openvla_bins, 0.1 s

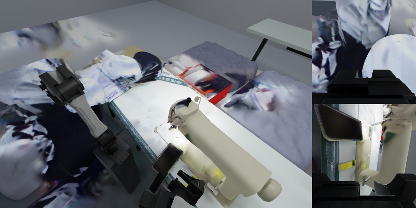R 162 328 553, 51 -12 85, 41 -84 -36, 72. L -591 9 940, -48 18 86, 66 -58 49, 8. Camera 922, 1 -65 -76

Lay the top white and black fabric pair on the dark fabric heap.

128 128 128 128 128 128 255 124 136 128 127 127 125 0
